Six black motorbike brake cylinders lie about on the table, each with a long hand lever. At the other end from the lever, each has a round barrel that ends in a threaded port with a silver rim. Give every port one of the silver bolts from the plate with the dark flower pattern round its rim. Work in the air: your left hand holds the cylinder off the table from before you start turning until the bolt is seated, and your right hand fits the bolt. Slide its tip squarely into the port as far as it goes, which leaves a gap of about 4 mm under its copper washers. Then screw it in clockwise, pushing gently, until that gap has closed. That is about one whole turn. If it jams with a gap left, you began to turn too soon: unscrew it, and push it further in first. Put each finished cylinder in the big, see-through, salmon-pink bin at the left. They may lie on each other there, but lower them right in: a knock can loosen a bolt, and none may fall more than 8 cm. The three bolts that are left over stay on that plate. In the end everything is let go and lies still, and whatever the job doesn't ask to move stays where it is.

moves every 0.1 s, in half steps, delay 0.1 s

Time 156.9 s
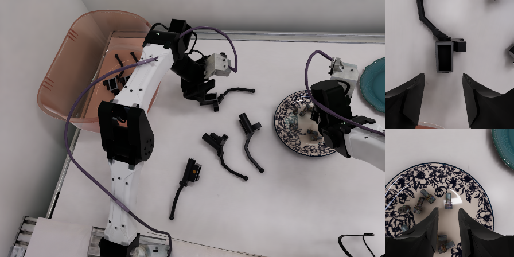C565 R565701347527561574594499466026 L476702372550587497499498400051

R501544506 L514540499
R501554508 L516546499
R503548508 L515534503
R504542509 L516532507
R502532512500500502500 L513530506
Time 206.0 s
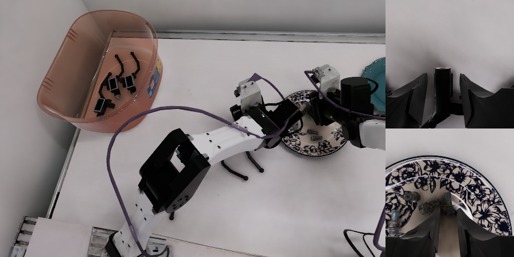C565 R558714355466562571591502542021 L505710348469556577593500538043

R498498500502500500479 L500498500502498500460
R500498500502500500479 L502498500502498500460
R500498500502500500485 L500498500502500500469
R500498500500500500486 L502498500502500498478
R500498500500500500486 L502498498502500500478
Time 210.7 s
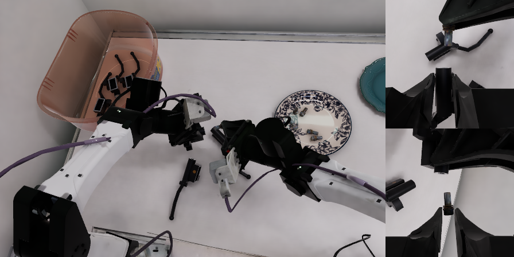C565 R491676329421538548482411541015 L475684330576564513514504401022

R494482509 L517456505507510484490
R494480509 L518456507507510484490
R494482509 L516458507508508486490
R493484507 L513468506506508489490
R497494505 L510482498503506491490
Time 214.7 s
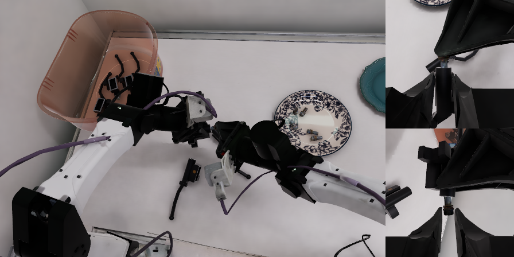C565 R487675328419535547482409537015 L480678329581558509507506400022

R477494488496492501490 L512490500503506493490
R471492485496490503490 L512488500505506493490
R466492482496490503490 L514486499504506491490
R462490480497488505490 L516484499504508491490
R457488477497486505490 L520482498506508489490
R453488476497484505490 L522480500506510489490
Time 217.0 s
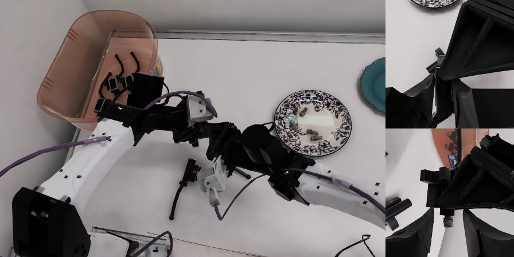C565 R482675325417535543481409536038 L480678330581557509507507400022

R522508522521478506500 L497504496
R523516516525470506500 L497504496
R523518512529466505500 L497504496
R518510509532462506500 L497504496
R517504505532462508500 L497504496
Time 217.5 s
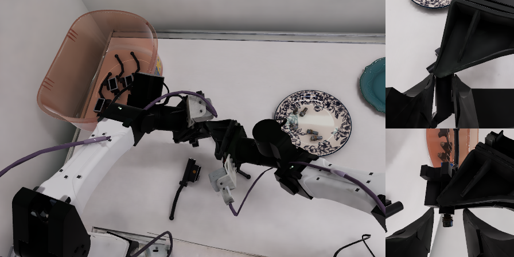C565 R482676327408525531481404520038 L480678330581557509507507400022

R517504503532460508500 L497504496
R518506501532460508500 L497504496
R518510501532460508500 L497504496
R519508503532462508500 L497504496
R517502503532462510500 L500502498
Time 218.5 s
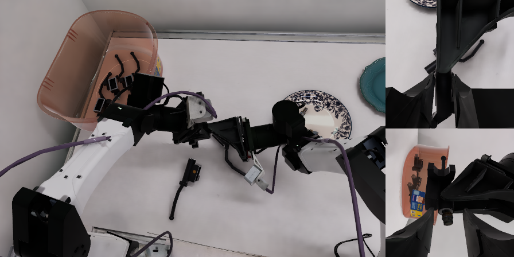C565 R484676326401507491495402479038 L480678329581558508506506400022

R515504514
R516506520
R514508522497506496500
R514508522495506497500
R511508516495506497500
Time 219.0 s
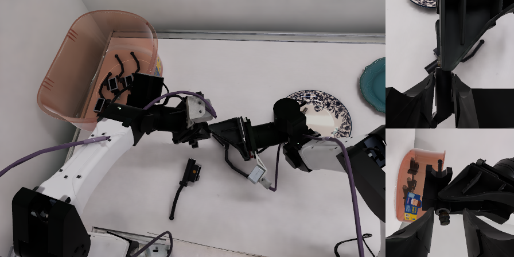C565 R485675326401507490496403476038 L480678329581557508506506400022

R505510507495504497500
R500510502
R500506500
R500504500
hold
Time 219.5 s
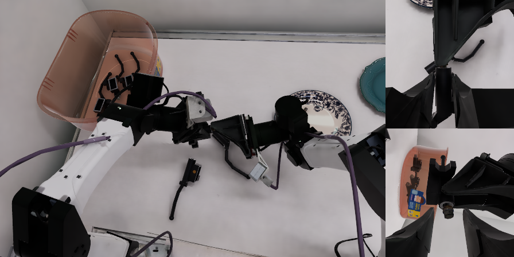C565 R485676327401508491494403478038 L480678329581557508506506400022

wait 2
R502504498
R503506495
R503506495500500500462
R503506495500500500462
R503506495500500500474
R503506495500500500487
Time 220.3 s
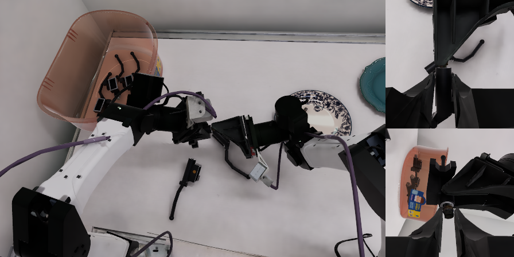C565 R485676327401508491494403478014 L480678329581557508506506400022

R503506495500500500487
R503506495500500500487
R498504498
R492502501
R490500502452504494490
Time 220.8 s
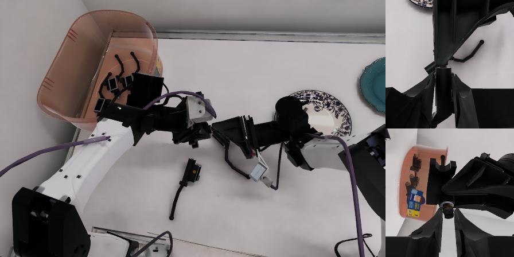C565 R486676327401508491495403477014 L480678329582557508506506400022

R492500501407506490490
R494498503363510486490
R494494503341512484490
R494492503326514483490 L502494500
R496494501320514480490 L502494500
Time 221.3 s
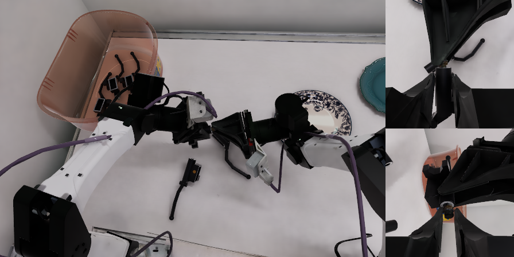C565 R485677329401507491490408537014 L480679329581558508507505400022

R498494500318514480490 L504494497
R499494496313514479490 L506492497
R501494494309512480490 L508492497
R501494494309512480490 L508492497
R499496494309512480490 L506494499
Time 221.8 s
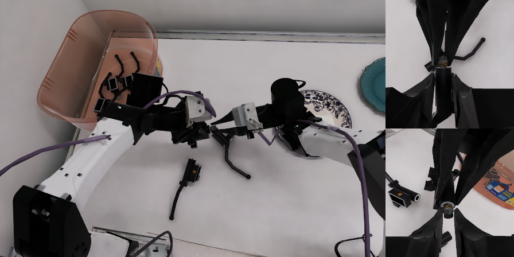C565 R484678330401508492491479597013 L479679329581558509507505400022

R499498494310512482490 L504494499
R499498492310510482490 L502494502
R501498492310510482490 L502494502
R500498490310510482490 L502494502
R500498488310508482490 L502494502
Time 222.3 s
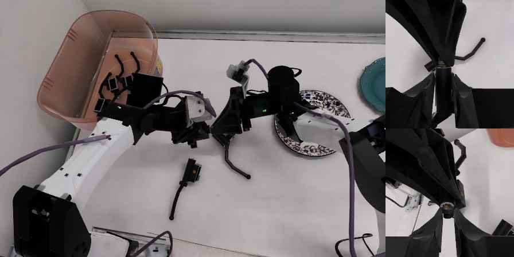C565 R484680330401508493501572570013 L479679329581558509507505400022

R500496488312508483490 L502494502
R498496488314508485490 L500494502
R498494490317506486490 L500494502
R498494490319506486490 L500496502
R501494494368504491490
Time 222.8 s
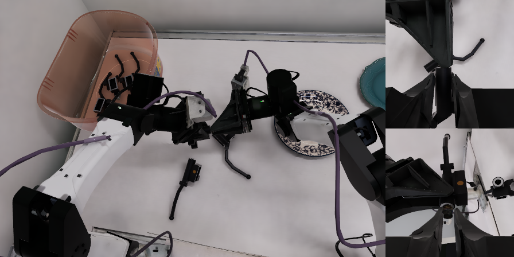C565 R485680328401509493510596472013 L480679329581558509507505400022

R501494494413500493490
R505492495455498498539
R511494494476496500539
R513494494486496501535
R509492492540490505500 L498508498
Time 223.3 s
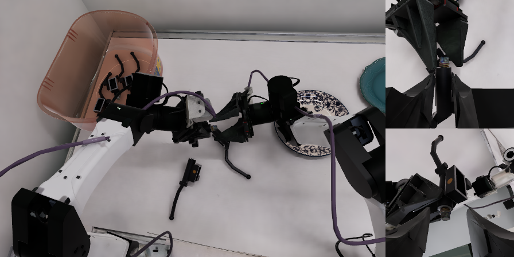C565 R485680327401509492512578439051 L480677329582556509506507400022

R507490493591488510500 L498510498
R505488495635484514500 L498510498
R504482497660482518500 L498510498
R502472502674482519500 L496508501
R501472496680480518500 L496508503
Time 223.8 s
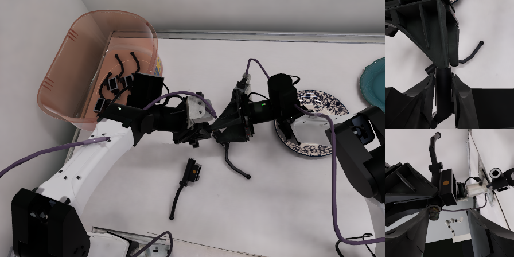C565 R486684327401509492510599496052 L481678328582557507505506400022

R501472494682480518500 L495506507
R501474494682480518500 L495504507
R501474496684482517500 L495506507
R499474492684482517500 L495506507
R495472493684482517500 L495506505
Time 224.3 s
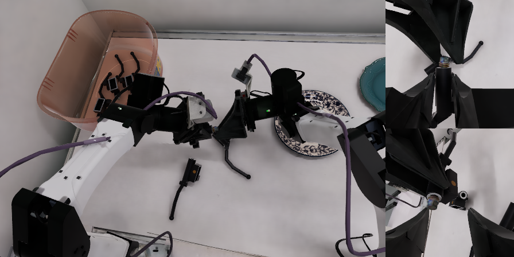C565 R488684329401510492500558582052 L481677329582557508505507400022

R491470496684482519500 L494506503
R490466500686482519500 L496504503
R491462504689482521500
R489456506689484523500
R489452506691484522500
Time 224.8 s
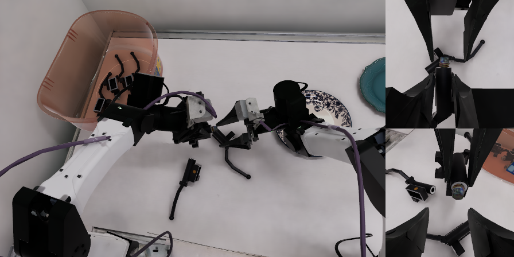C565 R488685328401511491488474596052 L480678329581557508506506400022

R489450504689484525500
R489448504689484523500
R488446502689482525500
R490452500689484523500
R489464496639486517500
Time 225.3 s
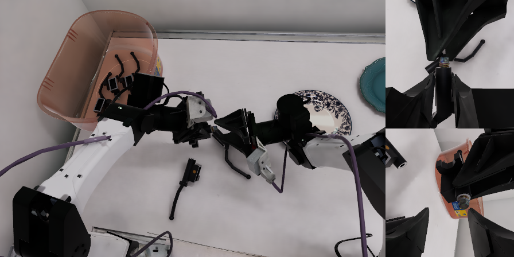C565 R487680329401509493490401513052 L480678329581558508506506400022

R490480492589490510500
R490484492548494506500
R493484493527496503500
R493488493515496503500
R493490493509496503500
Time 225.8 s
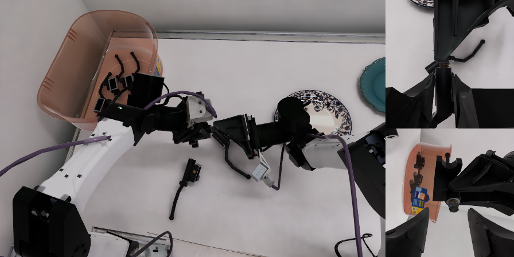C565 R487678328401508493493403476052 L480678329581558508506506400022

R493490493
R493494495
R495494497
R498494498
R500494500
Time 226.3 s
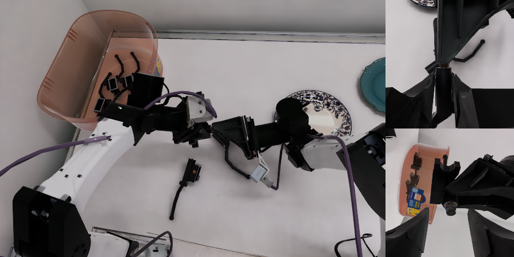C565 R486678327401508492494404474052 L480678329581558508506506400022

R500494500
R500496500
R500494500
R500496500
R500496500
R500496500
R500496500
R500494500
R500496502
R500496502
R500496502
R500496502
R500496502
R500496502
R500496502502502500460
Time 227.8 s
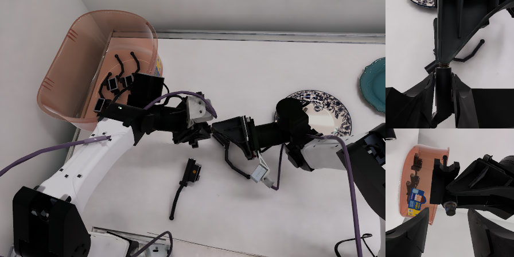C565 R486678327401508491494403475052 L480678329581558508506506400022

R500496502502502500460
R500498502500502500460
R500500502500502500485
R501500504500502500486
R501500504500502500486
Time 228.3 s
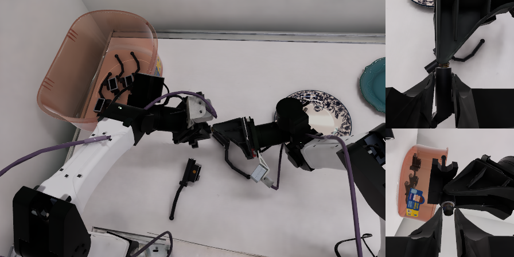C565 R486677327401508491495404474014 L480679329581558508506506400022

R494498503
R491494504
R486492502
R486492502454504494490
R486492502407508490490
R488492500367512485490
R490494500345512483490 L504500497
R490496500334514483490 L503502495
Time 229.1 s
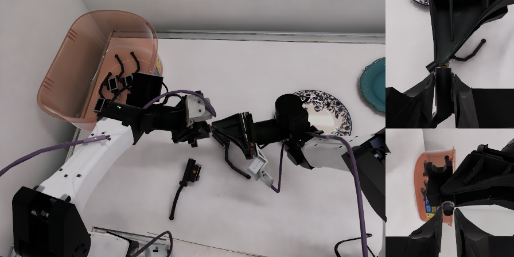C565 R485676328401508491490402520014 L480678330581558509507506400022

R489500498328514482490 L503502495
R491502496324514483490 L503502495
R495504493322512481490 L503502495
R496504491322512481490 L505500493
R495506493322512483490 L503502495
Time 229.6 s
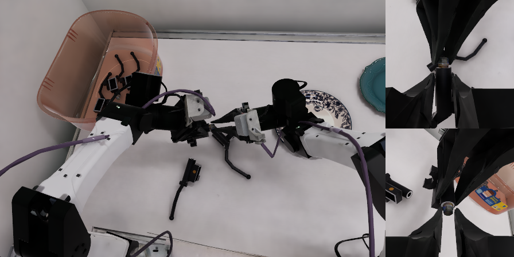C565 R485676330401509493489454588014 L479678330581558510508506400022

R495508493324510483490 L501502496
R494510491325510485490 L502502498
R494510489323508485490 L502502498
R494510487321508486490 L502502498
R493510485319508486490
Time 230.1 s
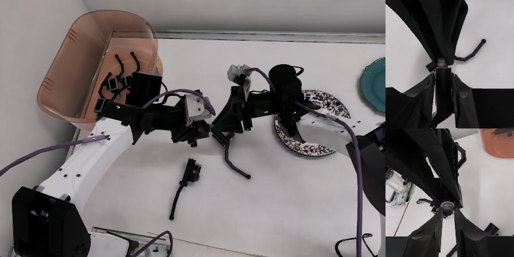C565 R485678331401509494501557582014 L479678330581558509508505400022

R495508485317506486490
R495506485315506487490
R494504487313506487490
R494502487311506488490
R494500487309506488490
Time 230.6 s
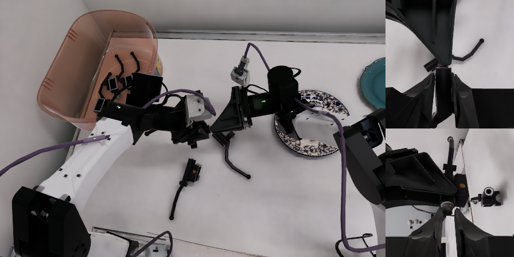C565 R485680329401510495510600501014 L479678329581558509508504400022

R500500500500500500490
R500500500500500500490
R500500500523498502490
hold
hold
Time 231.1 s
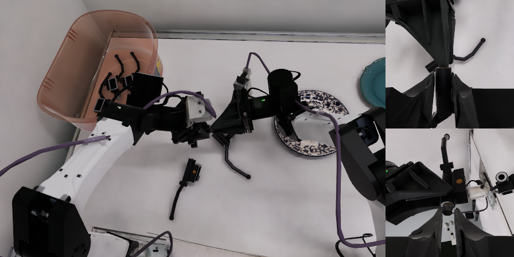C565 R485680329401510494511597480014 L480678329581558509506506400022

hold
R498498498504498501516
R498498498504498501516
R498498498504498501516
L495502497
L493506493494498503490
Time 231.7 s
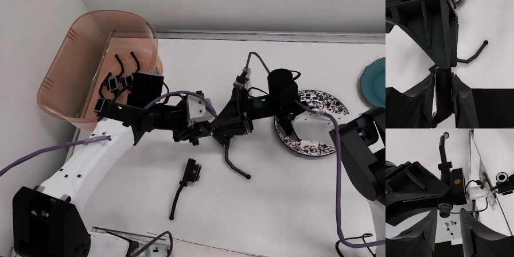C565 R485680329401510494511597480029 L481677330582557510505509401022

L494506491492498503490
L494506491492498503490
R520502500502500498500 L470494505496492503490
R543500502505500495500 L449482521498484502490
R560500503505502493500 L433470536503480504490
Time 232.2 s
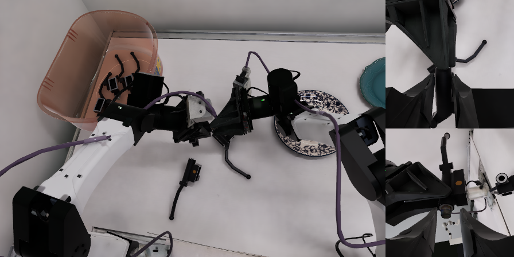C565 R485680328401510494511598483029 L479678330581558510507507400022

R566500504506502491500 L430450553509476503490
R566504504508504486500 L438432564513476502490
R558516498507504484500 L444418573519474503490
R545522492503502485500 L454430561517478503490
R541524493505502483500 L450440562513476504490
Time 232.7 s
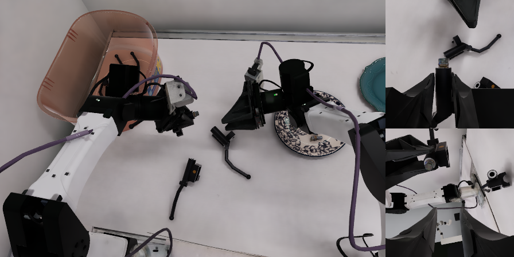C565 R494678331401516497516598492029 L468670339579556523521510403022

R540526495507504481500 L445446565511472506490
R543524500510506478500 L435440577511466506490
R536516506509508482500 L443450569511470506490
R536512510513510481495 L440464572509468506490
R537512512515510481495 L437474577507466507490
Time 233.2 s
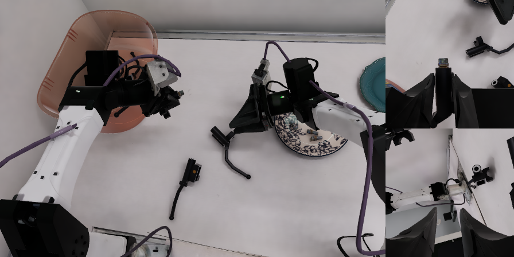C565 R499682329403525498525597498029 L461662347576555536533515407022

R541514513516510477500 L427472590512462508490
R537510514513510481500 L438470582514468508490
R537510514515510481500 L434468587518466509490
R539512511515510479500 L433466591519466507490
R541516511516510477500 L424464605522460508490
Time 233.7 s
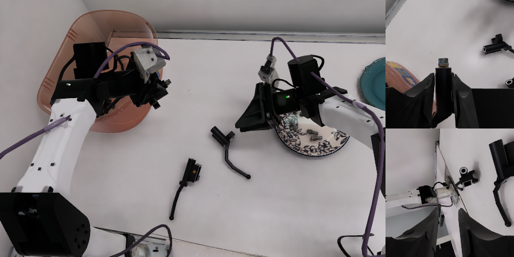C565 R503684331406534504534594507025 L452661356569556546546515413022

R536512510513510481500 L432466594519464507490
R539512511513510481500 L430464596522464508490
R539512511515510481500 L428460596522462508490
R543516511514510477500 L418456608524458508490
R538514507511510482500 L426458595524464508490
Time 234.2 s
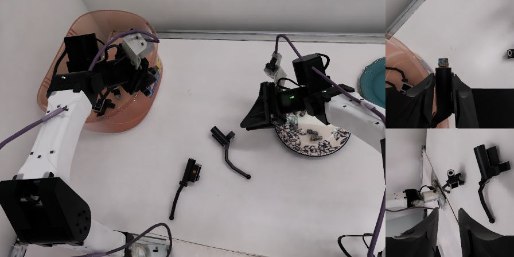C565 R507685332410542511544589516025 L443661368559555559560519422022

R540516507511510480500 L422458595524462508490
R542520507513510479500 L420456596524460508490
R548524506514512477500 L414450607526456510490
R543522502509510480500 L421450593526462510490
R545526500509510480500 L419450592526462510490
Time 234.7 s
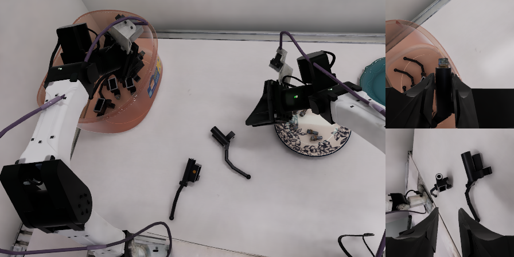C565 R511685335415549519552582525025 L434660380547553570572524434022

R545530500508510478500 L415448593526460508490
R549534499510512476500 L407444606528456509490
R544530496507512481500 L417446592526460508490
R544528498508512478500 L414446589526458510490
R545530500510512478500 L412444589526458510490
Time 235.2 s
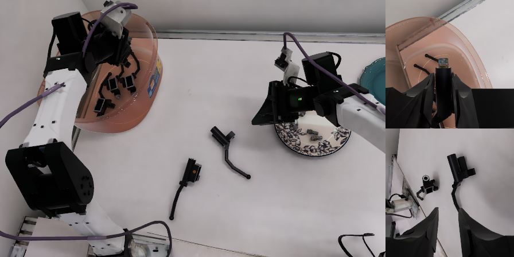C565 R514687335420554525560574530025 L426660390536551578580527446022

R549530503512512476500 L404438601528454509490
R545530500509510480500 L412440587528460509490
R545528502511510480500 L409446583526458510490
R549530501512512477500 L407448582526456508490
R551532503514512477500 L403442593528454509490
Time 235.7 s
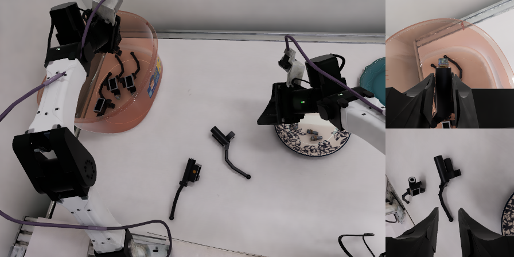C565 R519689336427560533569564535025 L416659402521547586587531462022

R556530508520514474500 L404468588522454508490
R559528514525514471500 L404494576516456509490
R553526513520514476500 L421496555514464508490
R551524513520514476500 L435514536507472507490
R547522514518512478500 L448522526505478505490
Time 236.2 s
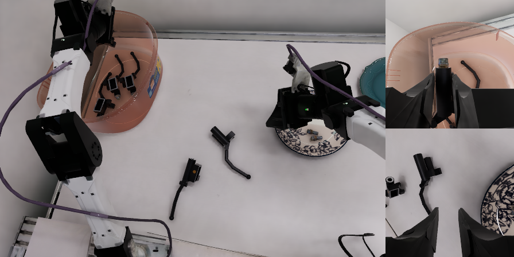C565 R525692337436564542577551539025 L408665412508548588591533474022

R549526511520512476500 L455530522505480505490
R542522509515512481500 L457522520505482507490
R542520509517512481500 L459538520503484506490
R543520511517512481500 L460556515499484506490
R547520510518512478500 L460576515495484505490
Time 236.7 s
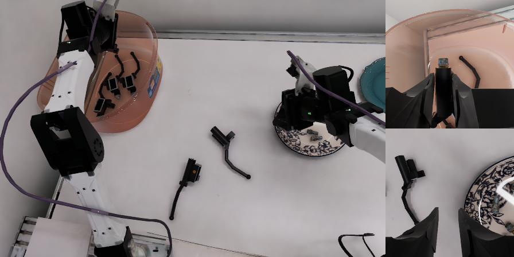C565 R530693338445566551583538541025 L407673413506552585592531474022

R540518509515510481500 L460568513495484507490
R542518509517512481500 L460572513495486505490
R544520508519512480500 L462570513495486507490
R546522506520512478500 L462568513495486507490
R538518505517510483500 L462552513499486506490
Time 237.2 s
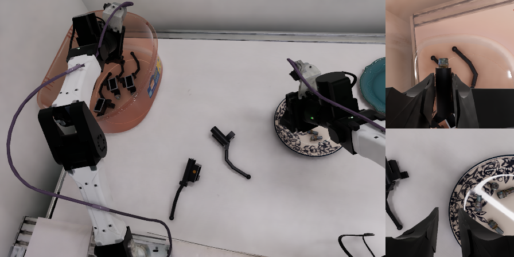C565 R536696339454566559588524541025 L407690413507560579592527472022

R536516510517510483500 L462546513499486508490
R534516510519510482500 L462534515501486508490
R534518508517510483500 L460528515501486508490
R531518504515510483500 L460526517501486508490
R527518505514508485500 L460518517504486509490
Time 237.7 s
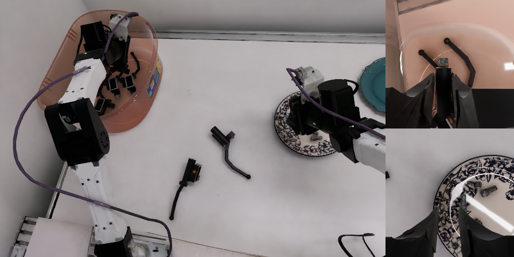C565 R540698341461564566590512541025 L407701412507566575592524470022

R525520504514508487500 L461504519506486509490
R525522502512508490500 L461492521508486509490
R525524502510508490500 L461494521508486509490
R523524502508508490500 L461498521508486509490
R521526502508508490500 L461504519506488509490
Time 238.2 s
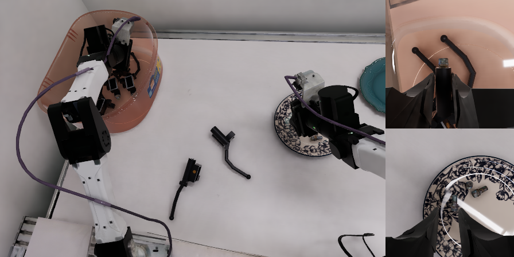C565 R542699342466561571591505540025 L407704412507567574592524470022

R518528499505508493500 L461504519506488509490
R517528495503508493500 L461504519506488509490
R515528495499508496500 L460504517506486509490
R513528494497506496500 L462502515506488509490
R513528492497506496500 L464502515506488509490
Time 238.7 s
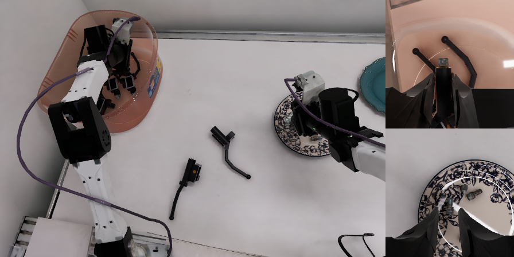C565 R543699343467559574592501540025 L407704413507567574593524470022

R513528492495506497500 L466500512505488507490
R513528492495506497500 L471494509503490508490
R509520494496504499500 L479492506503494506490
R506512497 L489486504
L497482505
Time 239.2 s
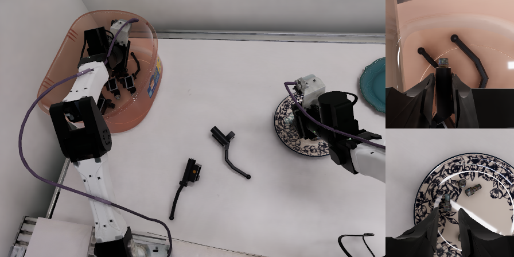C565 R545702342470561574592500538025 L403707414501566575593527475022

L503480504
L505480505
L505482505
L505482505
L505484503
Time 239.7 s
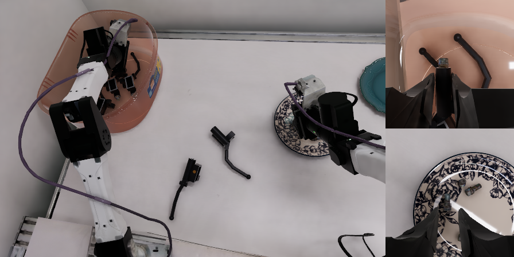C565 R545702342470560574593500538025 L402707414500566575593527476022

L504486501
L504490501
L504490501
L502488502
L502490502
L502490502
L502490502
L502490502
L502490502
L502490502
L502490502
R498500498500500500505 L502492502502500500524
R498500498500500500505 L502494500502500500524
